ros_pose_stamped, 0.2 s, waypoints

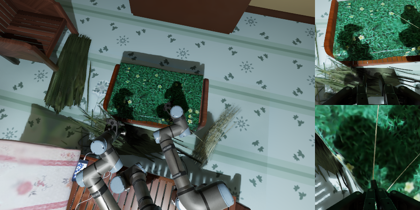R 581 -45 456, 18 -4 -98, 83 -53 17, 2. L 370 301 625, 48 1 -88, 0 -100 -1, 28. Camera 238 12 1696, 30 8 -95, 24 -97 0
right_pose: {position: {x: 0.5810, y: -0.0449, z: 0.4564}, orientation: {x: 0.871, y: 0.483, z: 0.069, w: 0.062}}
right_gripper: {position: 0.0015}
left_pose: {position: {x: 0.3697, y: 0.3014, z: 0.6253}, orientation: {x: -0.969, y: 0.000, z: -0.246, w: 0.004}}
left_gripper: {position: 0.0283}

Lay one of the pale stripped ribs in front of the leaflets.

right_pose: {position: {x: 0.4775, y: -0.0400, z: 0.4294}, orientation: {x: 0.758, y: 0.638, z: 0.098, w: 0.092}}
right_gripper: {position: 0.0000}
left_pose: {position: {x: 0.3698, y: 0.3014, z: 0.6254}, orientation: {x: -0.969, y: 0.000, z: -0.247, w: 0.005}}
left_gripper: {position: 0.0288}
